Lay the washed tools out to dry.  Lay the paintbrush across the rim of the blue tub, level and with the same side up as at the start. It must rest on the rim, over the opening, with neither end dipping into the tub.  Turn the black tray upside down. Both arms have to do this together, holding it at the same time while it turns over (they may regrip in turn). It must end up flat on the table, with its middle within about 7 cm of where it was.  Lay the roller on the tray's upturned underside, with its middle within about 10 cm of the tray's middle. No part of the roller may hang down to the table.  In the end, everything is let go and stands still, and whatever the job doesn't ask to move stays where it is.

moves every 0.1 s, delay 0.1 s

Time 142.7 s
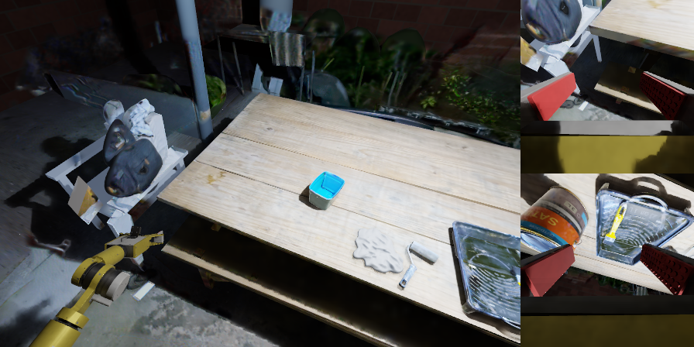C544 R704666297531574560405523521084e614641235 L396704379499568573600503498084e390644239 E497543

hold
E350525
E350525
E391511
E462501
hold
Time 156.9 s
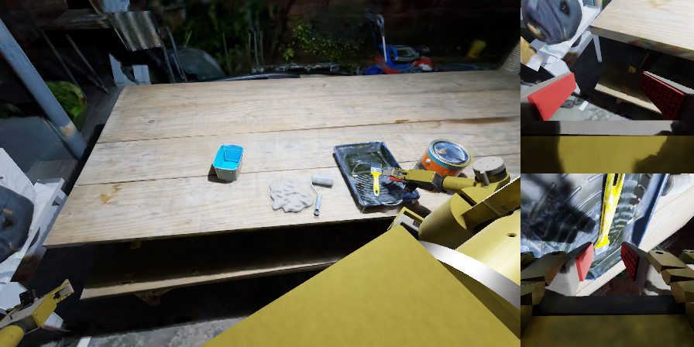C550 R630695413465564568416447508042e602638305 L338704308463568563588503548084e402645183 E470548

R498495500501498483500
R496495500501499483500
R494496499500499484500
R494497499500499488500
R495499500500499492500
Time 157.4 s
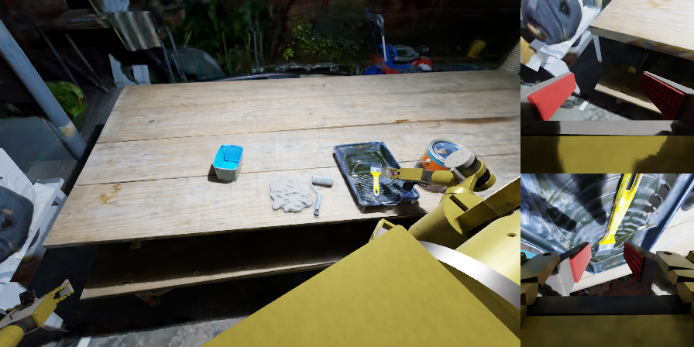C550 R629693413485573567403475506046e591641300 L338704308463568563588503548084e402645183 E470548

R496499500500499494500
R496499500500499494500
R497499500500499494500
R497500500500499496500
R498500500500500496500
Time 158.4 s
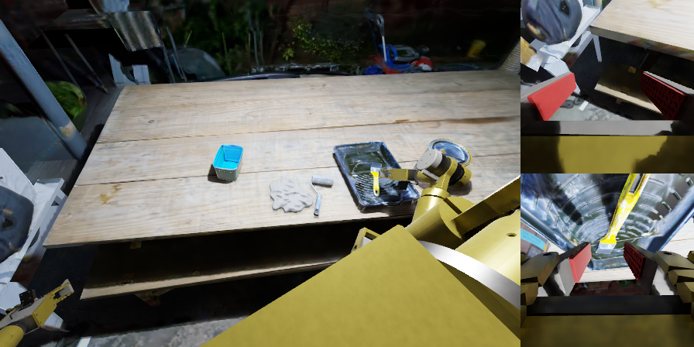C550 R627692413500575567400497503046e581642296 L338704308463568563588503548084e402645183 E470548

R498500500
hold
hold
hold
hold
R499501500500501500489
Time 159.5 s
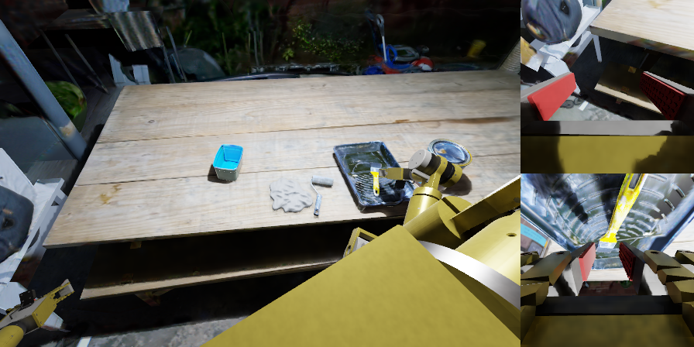C550 R626692414504575566400501505034e577641297 L338704308463568563588503548084e402645183 E470548

R499501502
R498502502499502500500
R499501501
R498501502
R499502501499502500500
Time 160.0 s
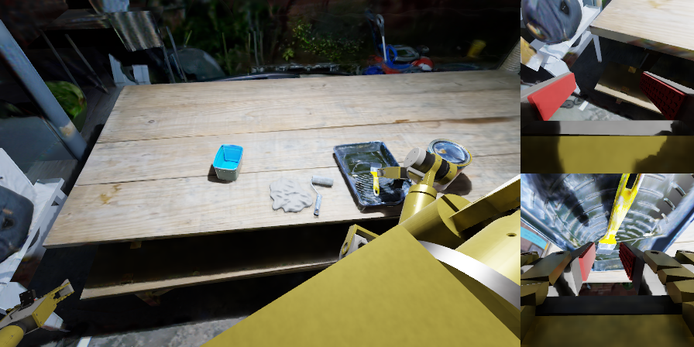C550 R626693414506576565400501508034e575641298 L338704308463568563588503548084e402645183 E470548

R499502501
R498501502499502500500e500500500
R499502501
R499502502499501500500
R499502501499502500500
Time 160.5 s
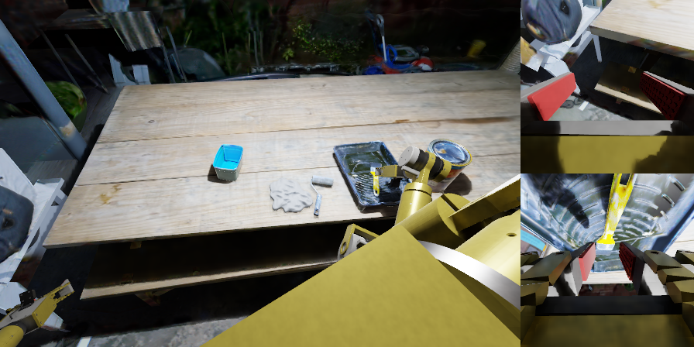C550 R625694415507577563401501510034e574641299 L338704308463568563588503548084e402645183 E470548

R499501501
R499501501500502500500
R499501501
R498502501499501500500
R499502501498502500500
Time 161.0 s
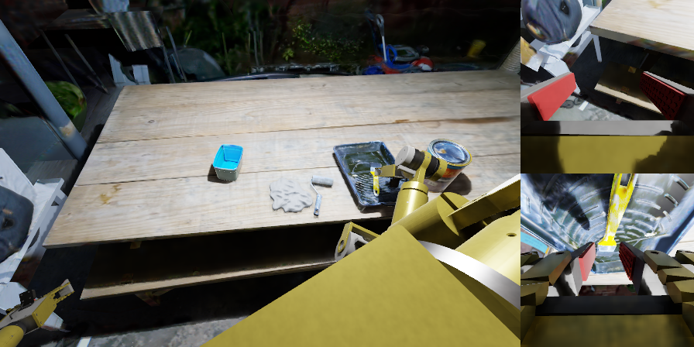C550 R625695415509578562401501513034e573640300 L338704308463568563588503548084e402645183 E470548

R499502501e503501500
R499502502500502500500e504502497
R500503501
R499502501499501499500
R499502501498502500500
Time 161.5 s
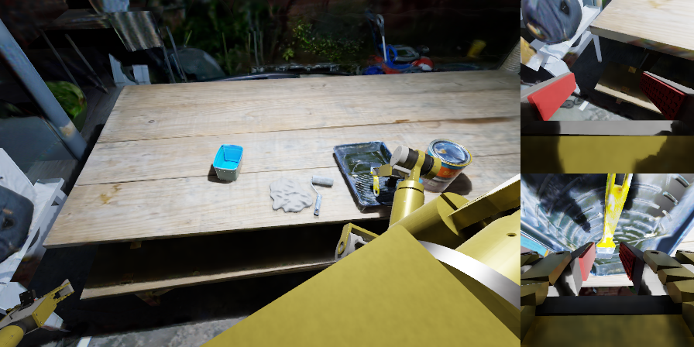C550 R624696416511579561401502516034e573640300 L338704308463568563588503548084e402645183 E470548

R499501501
R500501501500501500500
R500502500499502499500
R499503500e504501498
R498502501499502500500e507502497
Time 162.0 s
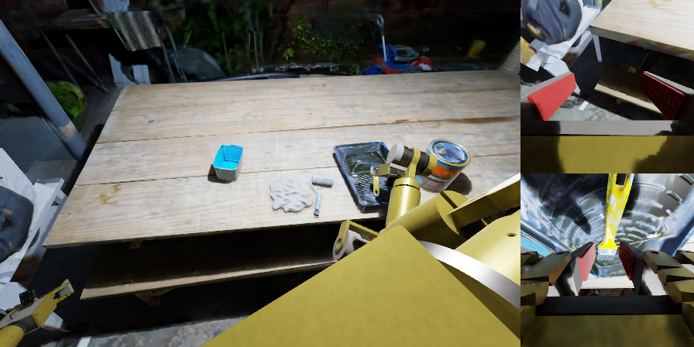C550 R624697416513580559402502519034e572640302 L338704308463568563588503548084e402645183 E470548

R499503500
R500502501499501500500
R500502501
R499502501500502500500
R499502500
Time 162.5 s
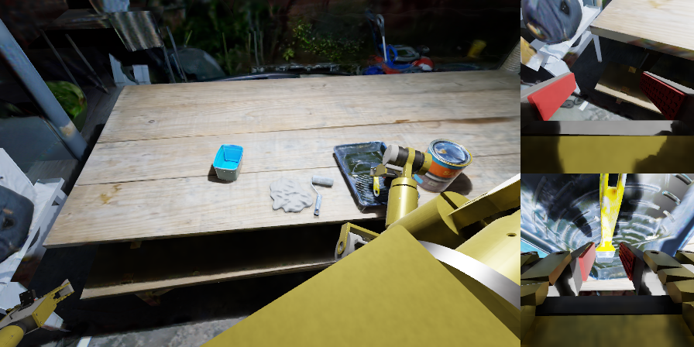C550 R624698416514581557402502521034e573640301 L338704308463568563588503548084e402645183 E470548

R500502500499502500500
R500502500e506501500
R499502501499502500500e507502498
R501503500
R500502501499501499500
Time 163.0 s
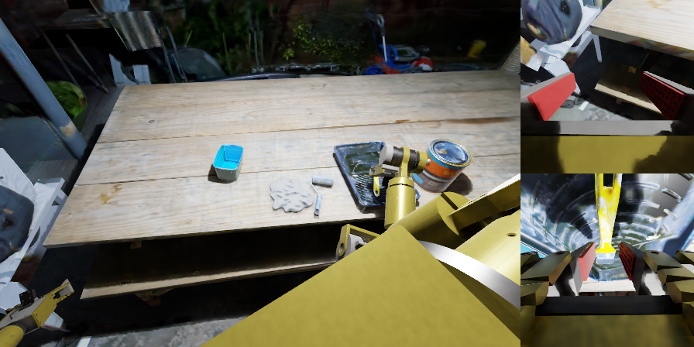C550 R623699417516582555403502524034e574640301 L338704308463568563588503548084e402645183 E470548

R500502500
R499502500499502500500
R500502500
R500502501e505501499
R500502500e508502497
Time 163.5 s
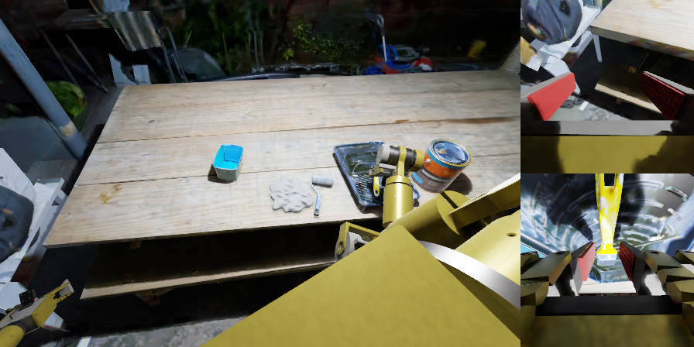C550 R623700417518582554404503527034e574640303 L338704308463568563588503548084e402645183 E470548

R501502500
R500502500
R500502500
R500503500
R500503500
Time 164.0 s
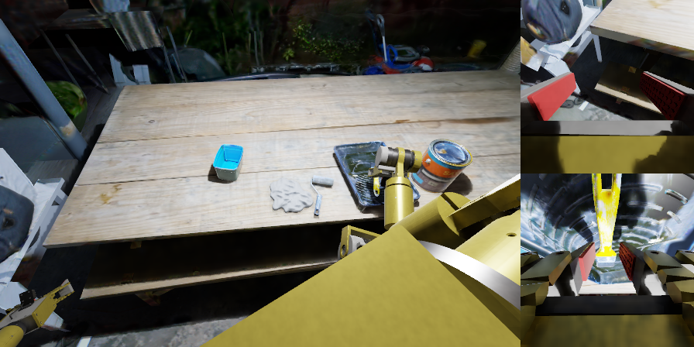C550 R623702417518583554404503526034e575640302 L338704308463568563588503548084e402645183 E470548

R500502500e508502497
R500502500e509502496
R501503499
R500502500
R500502500
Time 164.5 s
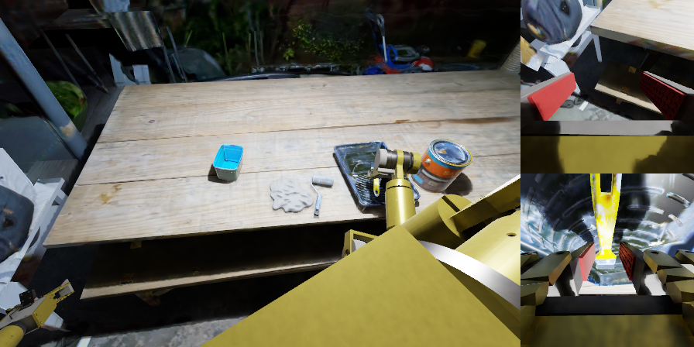C550 R623703417517583554404503526034e577641300 L338704308463568563588503548084e402645183 E470548

hold
R500502500
hold
R500502500e508502498
R500502500e509502497
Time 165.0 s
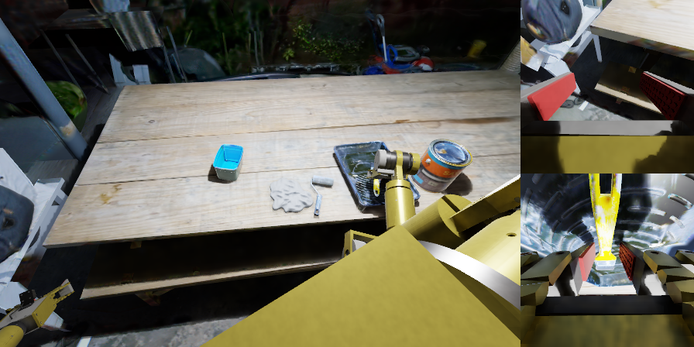C550 R623704417517583554404503527034e578641300 L338704308463568563588503548084e402645183 E470548

R501502500
R500502500
R500502500
hold
R500502500
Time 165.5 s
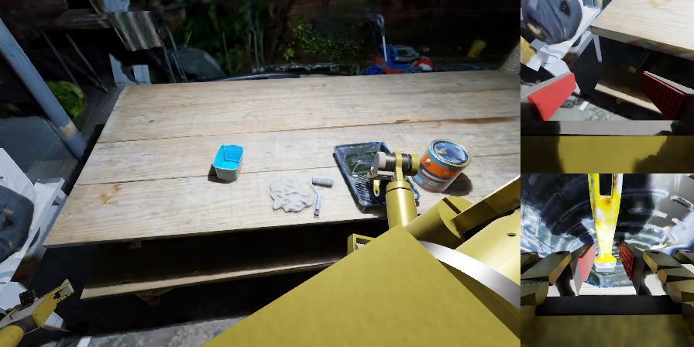C550 R623705417518583554404503526034e580642299 L338704308463568563588503548084e402645183 E470548

R500502500
hold
Re505501499
Re505501499
hold
